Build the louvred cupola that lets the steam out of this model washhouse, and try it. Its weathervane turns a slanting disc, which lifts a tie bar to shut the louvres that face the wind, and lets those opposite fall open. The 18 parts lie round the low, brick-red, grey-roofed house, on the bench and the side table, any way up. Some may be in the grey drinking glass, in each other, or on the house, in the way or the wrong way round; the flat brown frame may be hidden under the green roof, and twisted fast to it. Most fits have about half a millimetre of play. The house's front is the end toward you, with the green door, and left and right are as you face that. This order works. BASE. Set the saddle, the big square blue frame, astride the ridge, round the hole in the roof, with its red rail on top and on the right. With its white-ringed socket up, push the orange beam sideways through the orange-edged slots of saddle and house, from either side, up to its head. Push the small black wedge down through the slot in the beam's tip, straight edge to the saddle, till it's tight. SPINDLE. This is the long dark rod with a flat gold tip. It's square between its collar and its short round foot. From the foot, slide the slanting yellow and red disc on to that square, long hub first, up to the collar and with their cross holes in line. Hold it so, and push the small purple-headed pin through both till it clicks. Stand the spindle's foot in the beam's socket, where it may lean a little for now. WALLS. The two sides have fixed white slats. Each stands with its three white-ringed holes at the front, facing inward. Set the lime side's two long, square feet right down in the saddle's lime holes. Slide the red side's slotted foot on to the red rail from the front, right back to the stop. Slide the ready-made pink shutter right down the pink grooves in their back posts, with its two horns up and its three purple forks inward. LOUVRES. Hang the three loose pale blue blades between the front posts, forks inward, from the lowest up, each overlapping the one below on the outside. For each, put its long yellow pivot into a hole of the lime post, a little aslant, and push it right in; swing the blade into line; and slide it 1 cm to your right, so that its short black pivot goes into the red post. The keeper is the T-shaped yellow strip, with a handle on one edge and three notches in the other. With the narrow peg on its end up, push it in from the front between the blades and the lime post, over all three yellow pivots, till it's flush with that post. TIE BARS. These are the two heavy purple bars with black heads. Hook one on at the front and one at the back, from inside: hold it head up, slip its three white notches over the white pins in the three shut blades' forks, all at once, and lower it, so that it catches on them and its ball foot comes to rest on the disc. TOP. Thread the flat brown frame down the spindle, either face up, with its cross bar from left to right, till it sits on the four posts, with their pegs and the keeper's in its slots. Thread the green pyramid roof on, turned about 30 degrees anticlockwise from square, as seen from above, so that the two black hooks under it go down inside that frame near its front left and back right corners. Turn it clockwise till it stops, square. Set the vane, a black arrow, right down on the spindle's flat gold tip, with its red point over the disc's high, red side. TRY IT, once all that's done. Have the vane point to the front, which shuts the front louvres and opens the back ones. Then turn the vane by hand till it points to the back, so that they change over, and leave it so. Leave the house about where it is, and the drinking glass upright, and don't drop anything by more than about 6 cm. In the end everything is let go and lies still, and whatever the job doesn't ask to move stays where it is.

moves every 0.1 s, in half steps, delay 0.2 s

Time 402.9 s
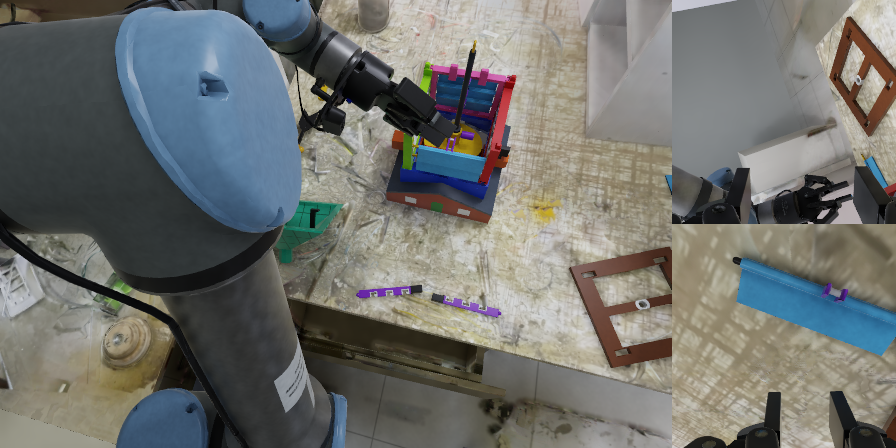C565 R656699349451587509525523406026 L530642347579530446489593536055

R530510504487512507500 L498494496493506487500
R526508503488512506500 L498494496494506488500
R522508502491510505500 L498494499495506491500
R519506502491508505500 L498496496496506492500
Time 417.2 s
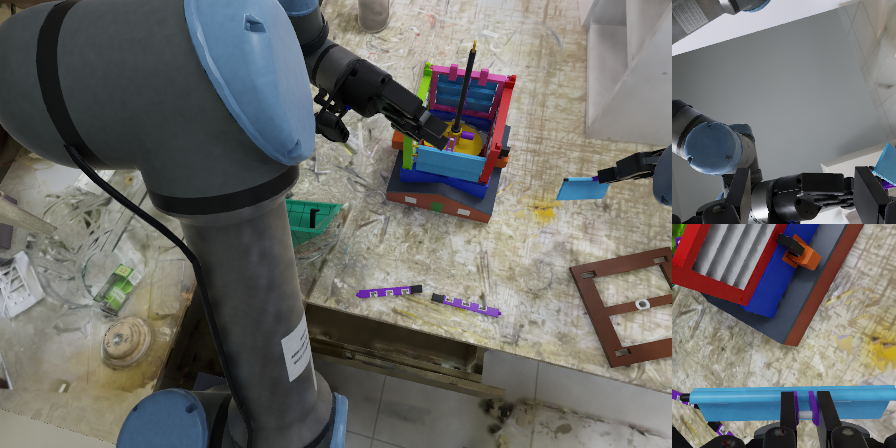C565 R591664338444580523583551524013 L529638344576506435514596525055

R468482495514484498490
R477486497510488500490
R478486498511490499490
R477484497512488497490
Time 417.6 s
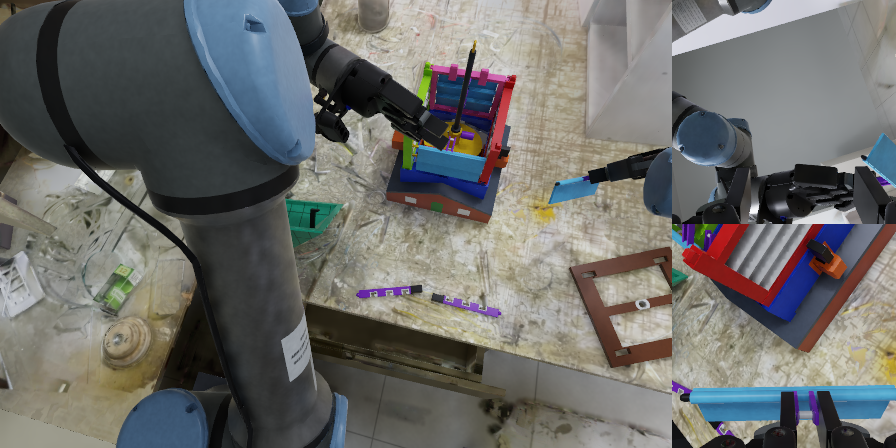C565 R586661338443579524580547536013 L529638344576506435514596525055

R470482496515484497490
R470482496514484498490
R477486497511488499490
R477486497510488497490
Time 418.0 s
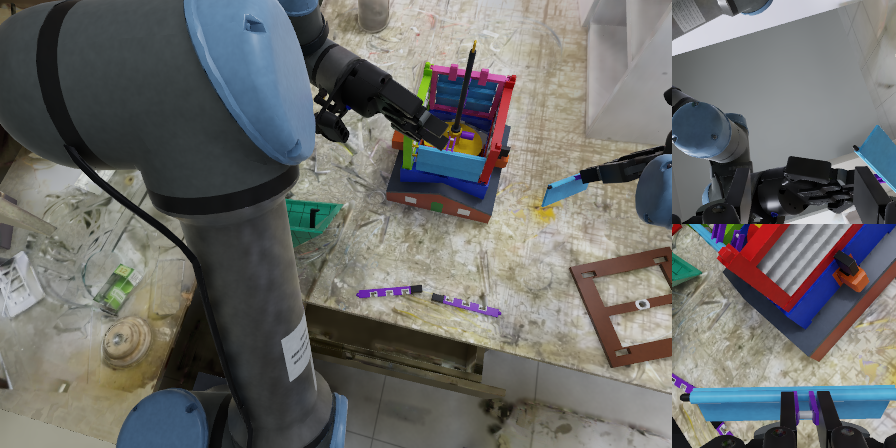C565 R582659337442577526578543546013 L529638344576506435514596525055

R475486496512488497490
R470482496514486498490
R470482496514484498490
R477486497510488497490
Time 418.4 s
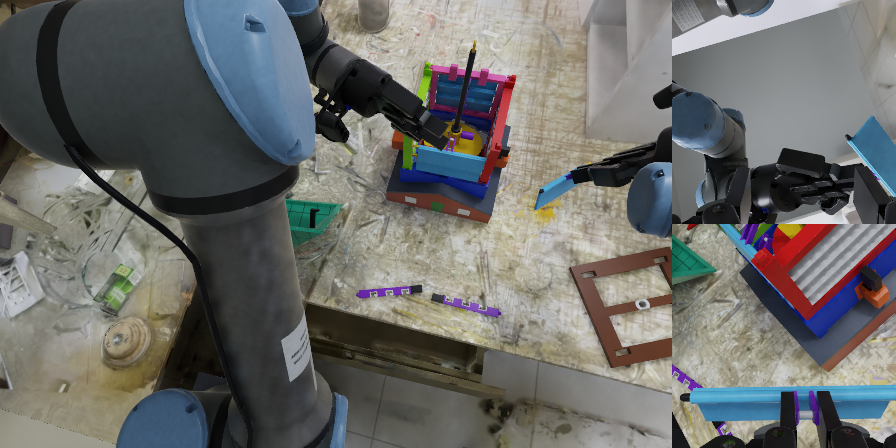C565 R578656336441576527575538555013 L529638344576506435514596525055

R477486497511488499490
R475486496512488497490
R470482496514484498490
R470482496515484497490
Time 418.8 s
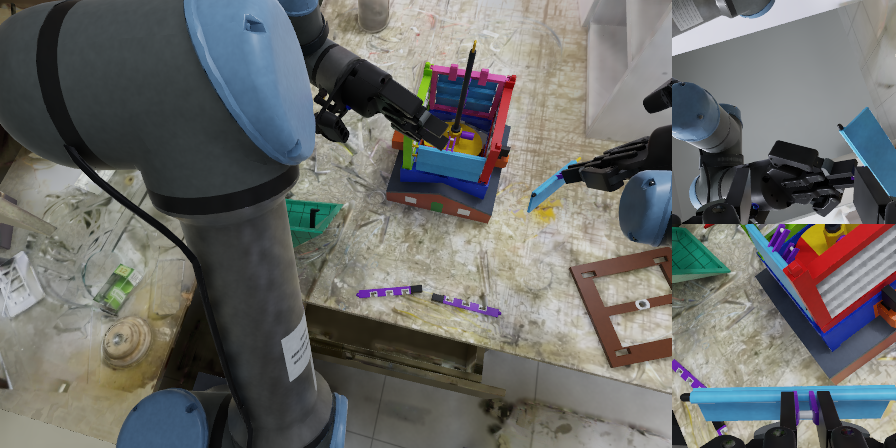C565 R573654335440575527570533563013 L529638344576506435514596525055

R478486498511490499490
R477486497511490499490
R475486496511488499490
R468482495515484497490
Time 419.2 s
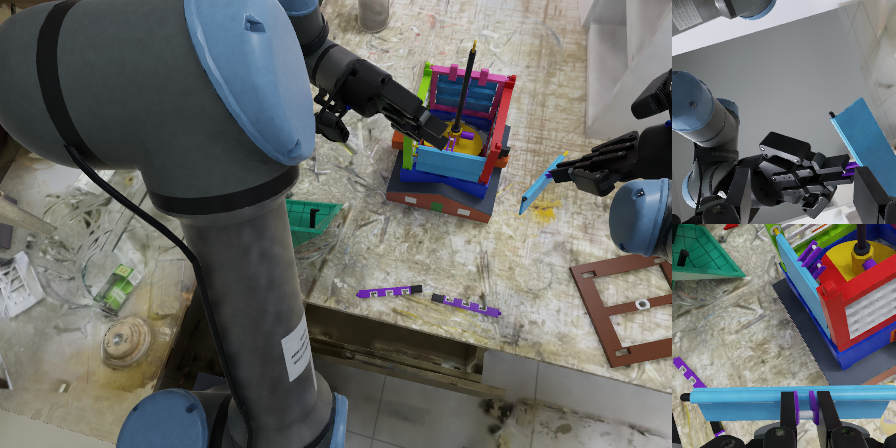C565 R569652335439574529566527571013 L529638344576506435514596525055

R469482493515484497490
R478486495511490499490
R480486497511488499490
R474486497511488499490
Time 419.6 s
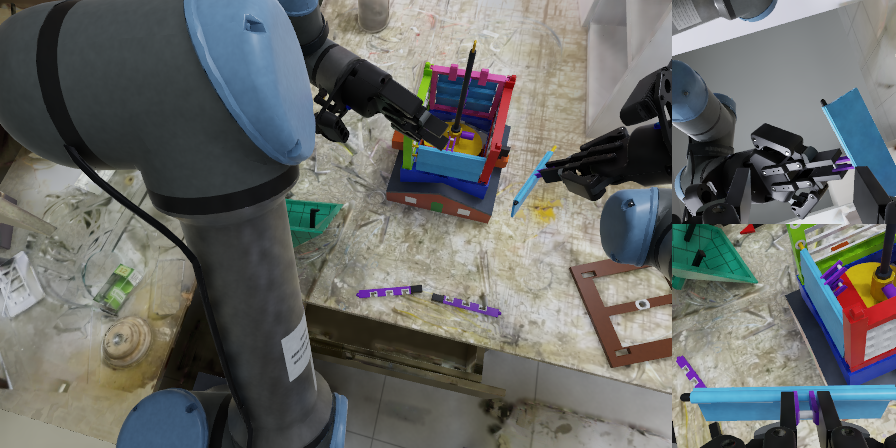C565 R564649334438572529559519578013 L529638344576506435514596525055

R468482495514484498490
R468482495514486498490
R480486497511488499490
R477486497511490499490
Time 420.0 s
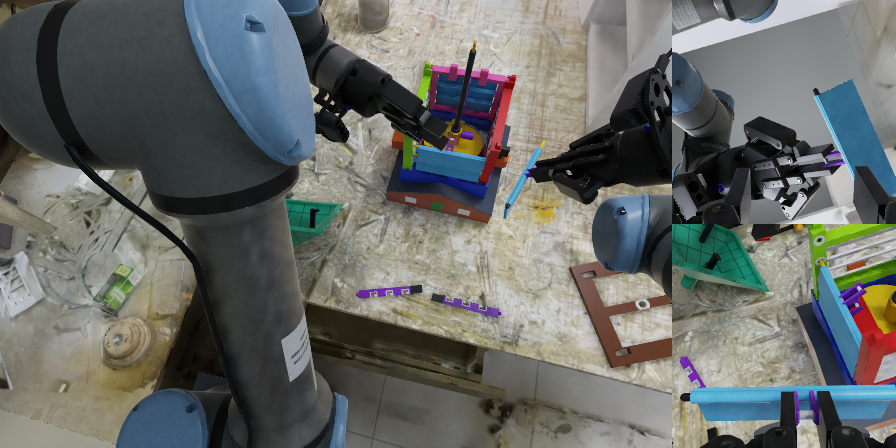C565 R560646333436571530552512584013 L529638344576506435514596525055

R475486496514488498490
R468482495517486498490
R471482495515484497490
R478486495510488497490
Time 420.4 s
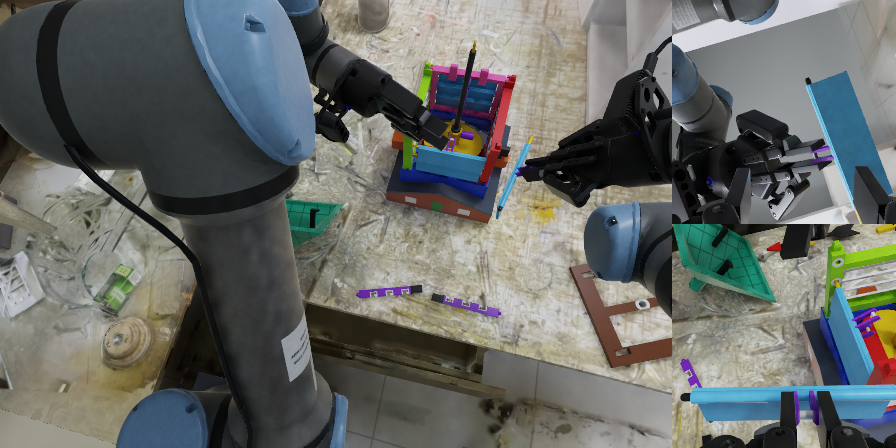C565 R556644333435569531546504589013 L529638344576506435514596525055

R478486495511488499490
R475486496513488500490
R470482496516486500490
R471484495514488498490
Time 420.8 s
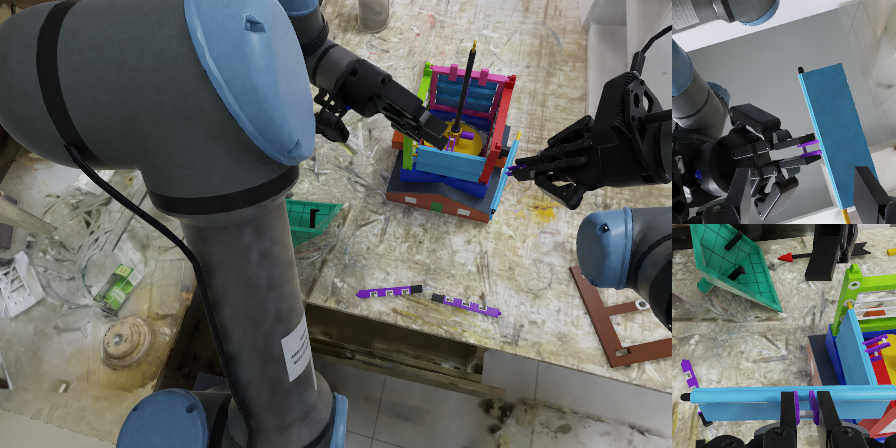C565 R552642332433568531539497592013 L529638344576506435514596525055

R477486497511490499490
R480488497510490497490
R481488498508490499490
R480486497508490499490
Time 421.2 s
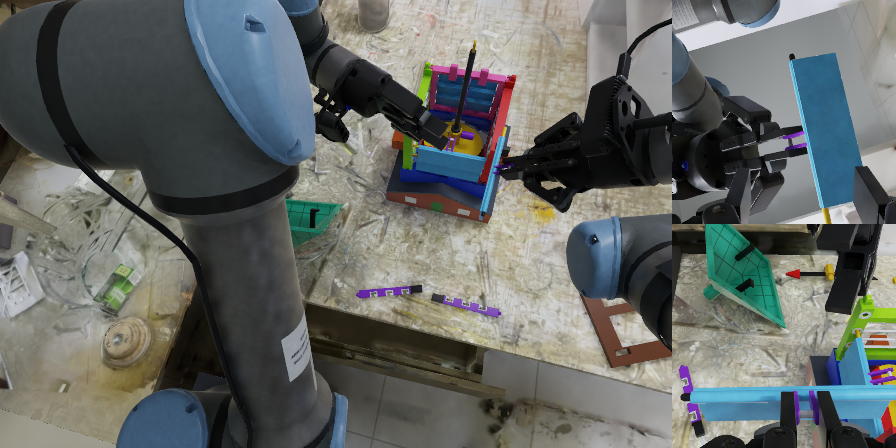C565 R547640331432566531533490594013 L529638344576506435514596525055

R483488496508492499490
R484490498508494499490
R487492497508494499490
R487492497507494501490
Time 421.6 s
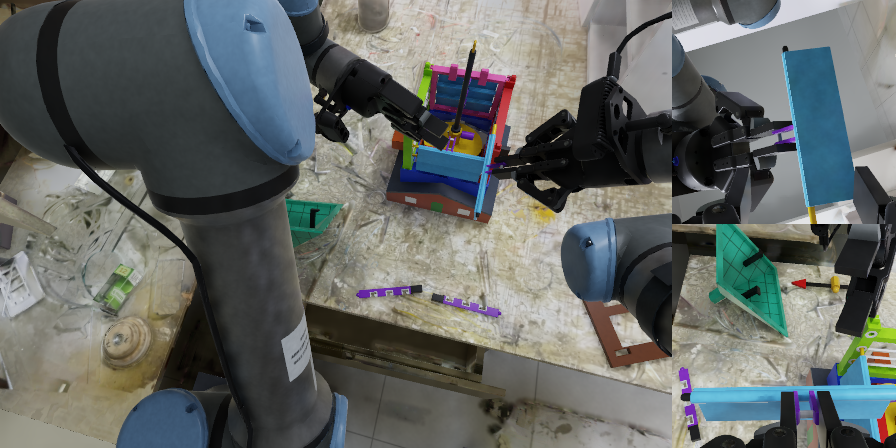C565 R544638331430565531527485595013 L529638344576506435514596525055

R487492497506494499490
R488492498506494499490
R493494499
R493494499
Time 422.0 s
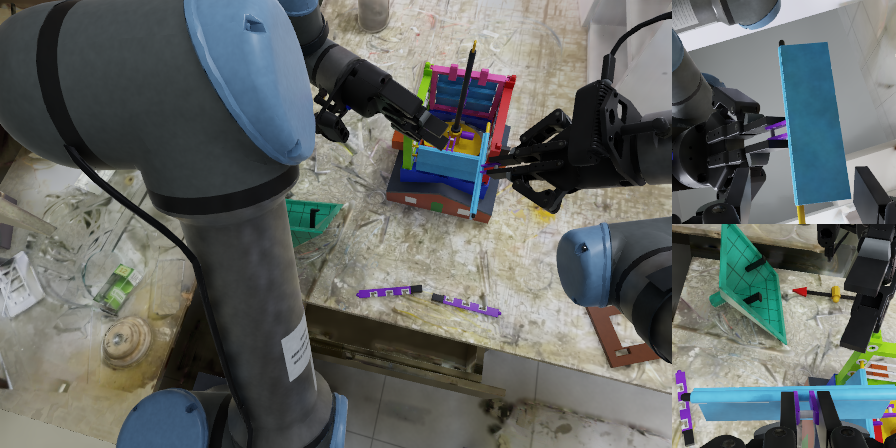C565 R542637330430564531524481595013 L529638344576506435514596525055

R491494498503498500490
R491494498504496501490
R493496499506496499490
R493496499
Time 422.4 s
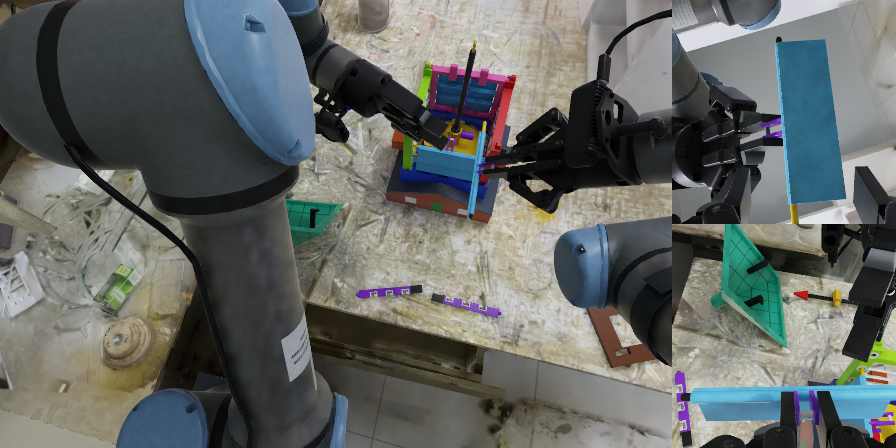C565 R541636330429564531522479595013 L529638344576506435514596525055

R493496499
R494496498503498500490
R494496498
R494496498503496500490
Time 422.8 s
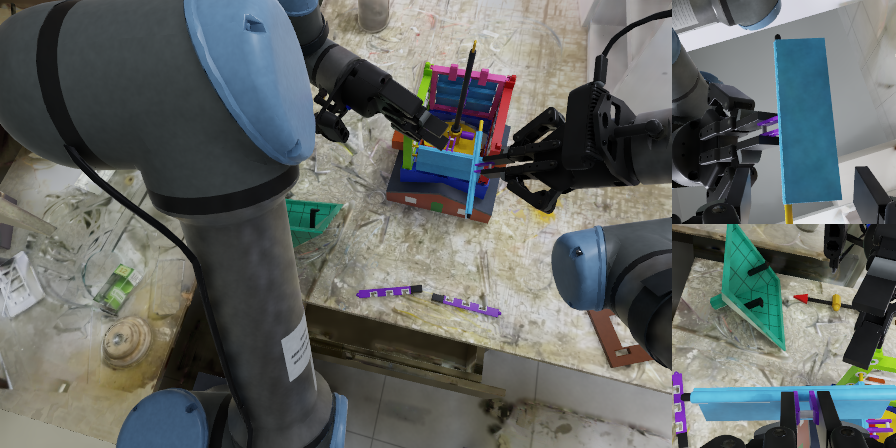C565 R540636330429563531521477595013 L529638344576506435514596525055

R493494499503496500490
R493494499
R493494499504496501490
R493494499
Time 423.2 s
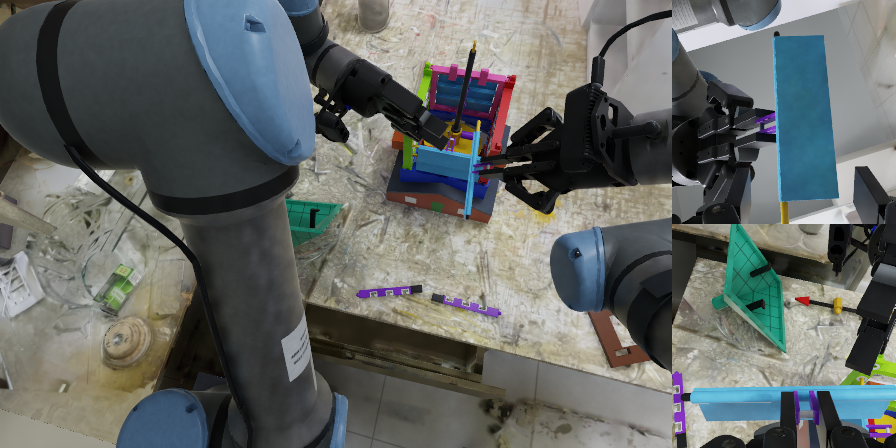C565 R540635330429563531519476595013 L529638344576506435514596525055

R493494499
R496498499
hold
hold
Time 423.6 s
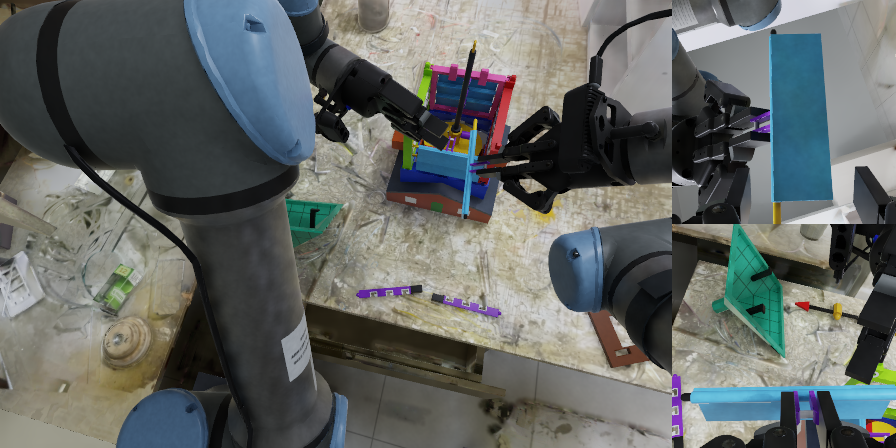C565 R539635330428563531518475595013 L529638344576506435514596525055

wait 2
L507500495
L513502490
L518502487
L517500485498500499500
L516498487
L514498488
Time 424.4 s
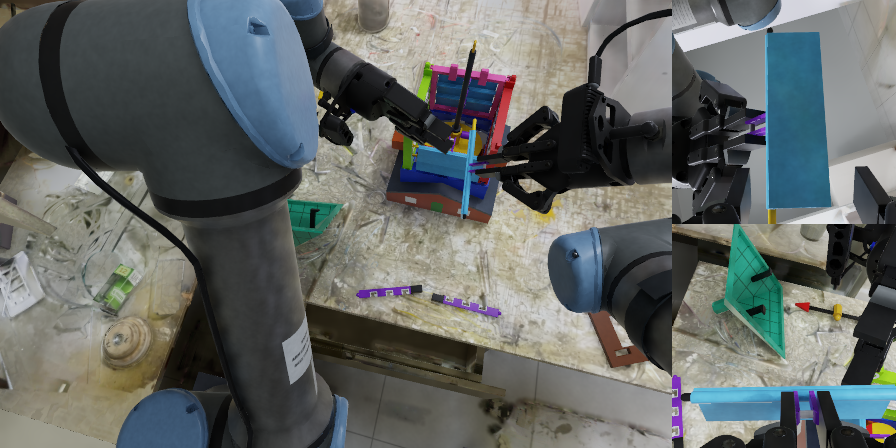C565 R538635330428562531518474595013 L531639343576505435514596525055

L513500490
L512498489
L510498490
L509498492
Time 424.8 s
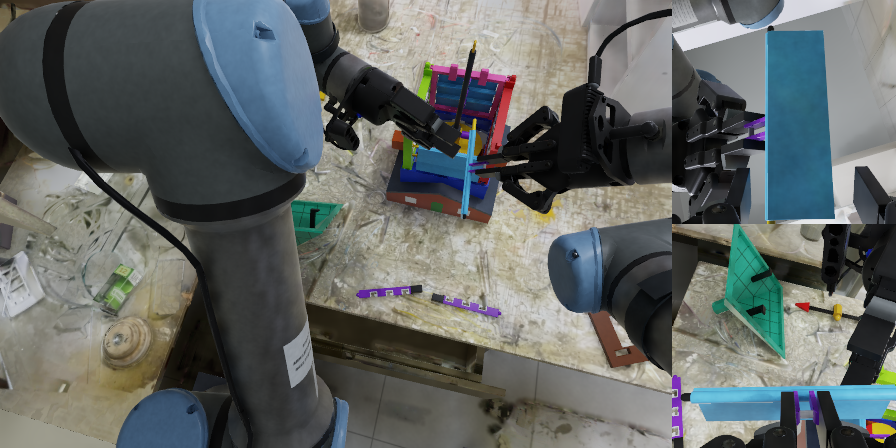C565 R538635330428562531518474595013 L533639341576504435515596524055

L508500493
L509498492
L508498493
L508498493
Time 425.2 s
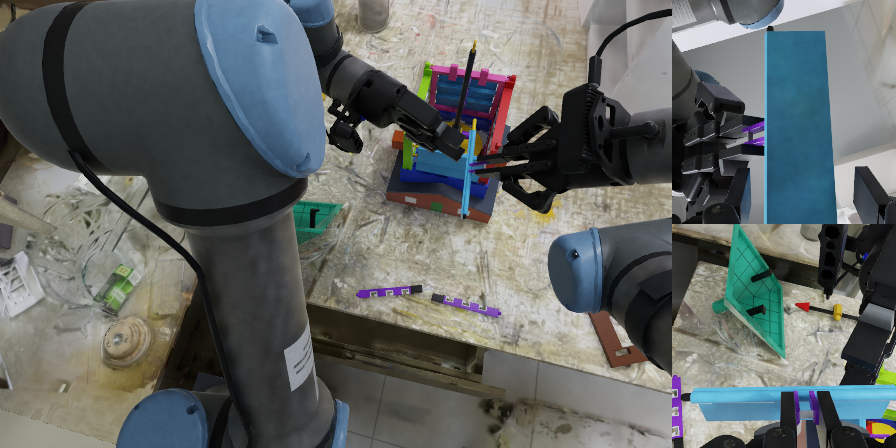C565 R538635330428562531518474595013 L535639339576504435515596524055

L507498495
L507498495498502499500
L505498497
L505500497
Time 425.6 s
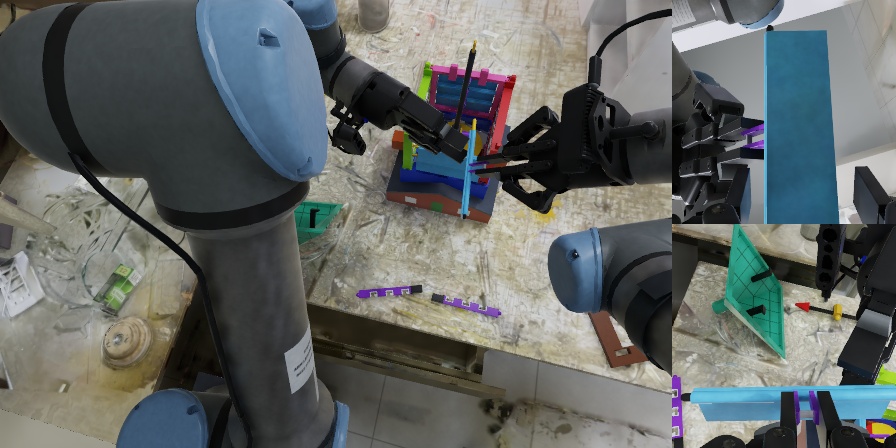C565 R538635330428562531518474595013 L536639339576504435515596524055

L504500495
L507500495
L507500495
L507500495
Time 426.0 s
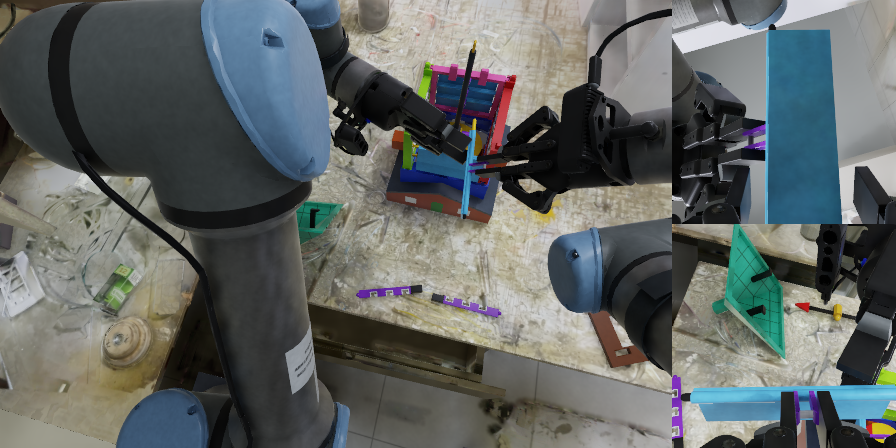C565 R538635330428562531518474595013 L536639338576503435515596523055

L504500495
L507500495
L505498497
L504498498
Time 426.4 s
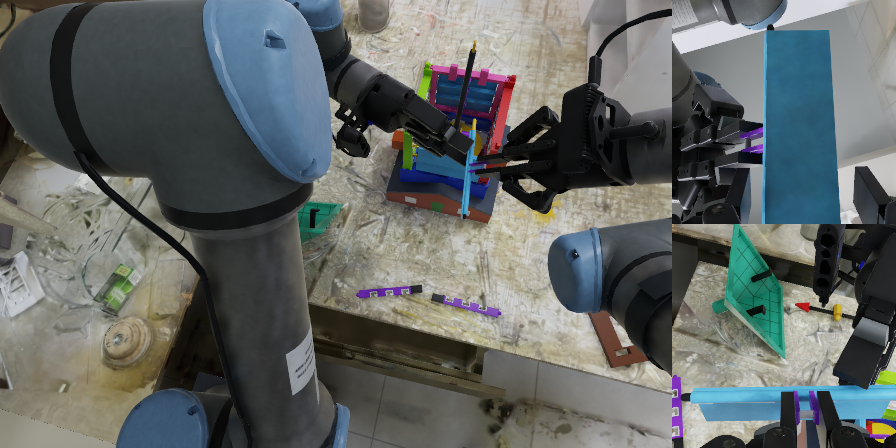C565 R538635330428562531518474595013 L537639337576503435515596523055

L501498498500500500494
L501498498500500500494
L501498498500500500460
L500498500500500500460
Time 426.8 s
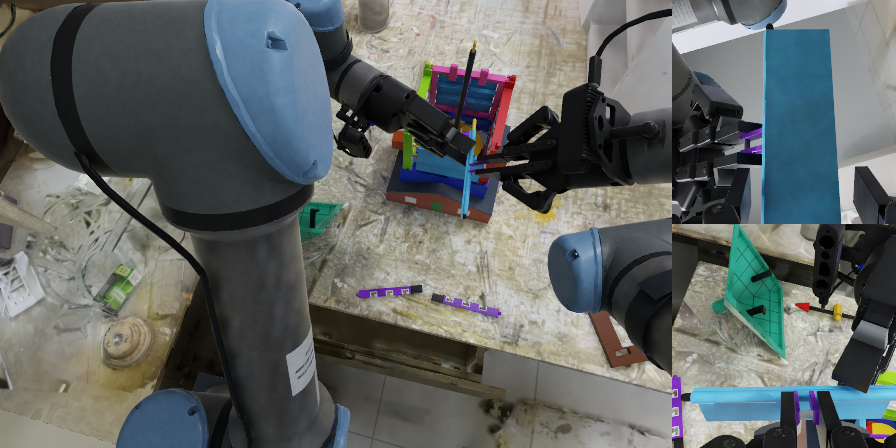C565 R538635330428562531518474595013 L538639337576503435515596523050

L500498500500500500460
L500500500500500500460
L500500500500500500461
L500500500500500500461
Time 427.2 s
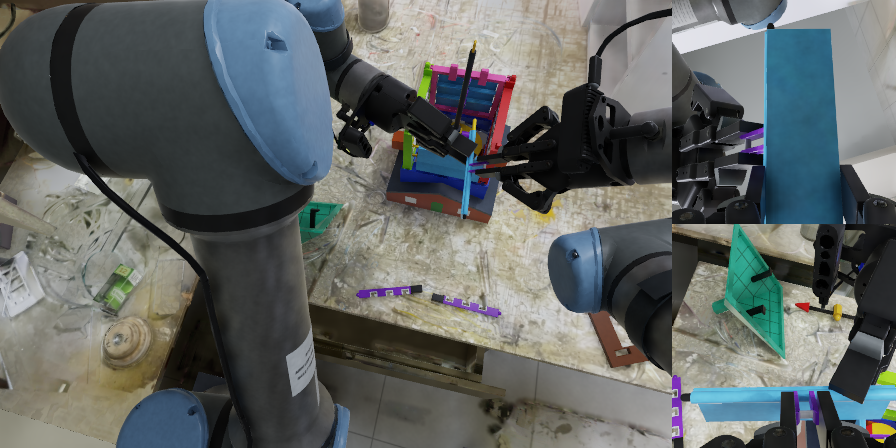C565 R538634330428562531518474595013 L538639337576504435515596523039

hold
hold
R500500500501500498514
R500500500501500498512
R500500500501500498512
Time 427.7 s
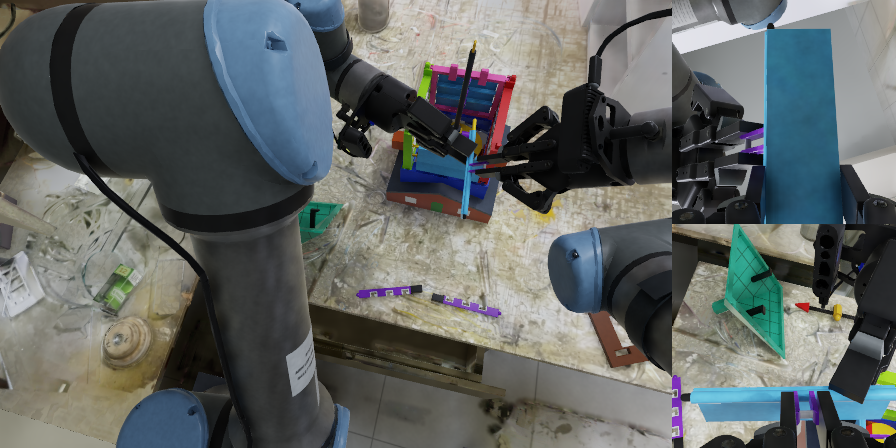C565 R538634330428562531518474595013 L538639337576504435515596523039

hold
hold
hold
hold
